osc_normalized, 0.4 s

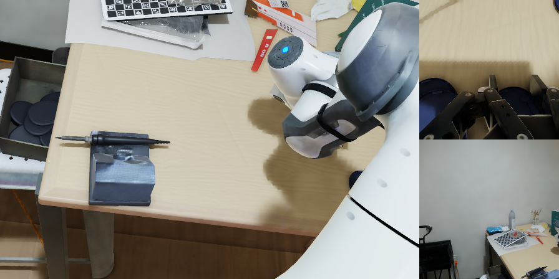R 425 -516 14, -17 -65 -74, -97 26 0, 43. Camera 39 193 867, 42 -40 -82, -34 -90 26

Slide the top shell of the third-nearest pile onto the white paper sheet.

[0.062, 0.303, 0.001, -0.005, 0.004, -0.233, 0.04]
